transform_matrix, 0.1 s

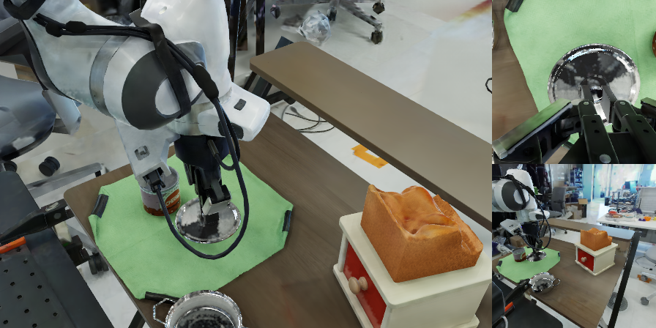R 535 56 67, 2 -1 -100, 19 98 0, 17. Camera 271 -428 614, 43 63 -64, 83 -56 0
matrix: -0.981 0.194 0.023 0.535 0.194 0.981 -0.009 0.056 -0.024 -0.005 -1.000 0.067; gripper: 0.017

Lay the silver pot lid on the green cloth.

matrix: -0.977 0.211 -0.002 0.550 0.211 0.977 -0.002 0.067 0.002 -0.003 -1.000 0.048; gripper: 0.000
